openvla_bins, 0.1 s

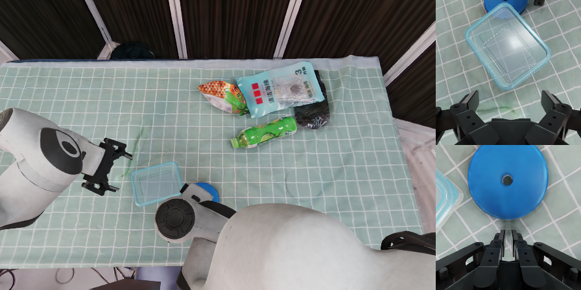R -91 224 786, -5 30 95, 84 53 -12, 10. L -269 79 770, 38 36 85, -35 91 -23, 85. Camera 842, 2 -37 -93

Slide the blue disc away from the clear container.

128 128 128 128 128 128 29 128 127 128 128 128 128 255
